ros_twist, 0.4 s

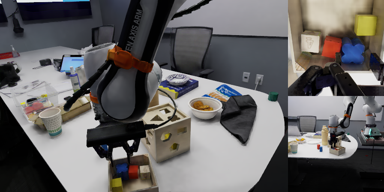R 457 339 71, 0 -1 -100, 56 83 -1, 45. Camera 78 555 481, 68 -60 -42, -69 -72 -8

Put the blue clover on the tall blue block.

twist: {linear: {x: -0.001, y: 0.000, z: -0.030}, angular: {x: 0.00, y: 0.00, z: 0.00}}
gripper: {position: 0.045}
